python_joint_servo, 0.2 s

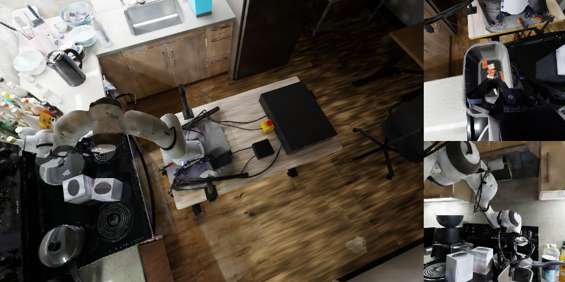R joints -4 29 -13 -98 -3 93 -4, 473 -168 79, -59 1 -81, 16 98 -10, 36. Camera -43 474 1254, -13 -36 -93, -94 35 0
arm.servo_j([-0.077, 0.509, -0.220, -1.719, -0.056, 1.621, -0.069])
arm.gripper.move(0.036)

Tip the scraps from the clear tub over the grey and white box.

arm.servo_j([-0.075, 0.497, -0.221, -1.731, -0.053, 1.625, -0.063])
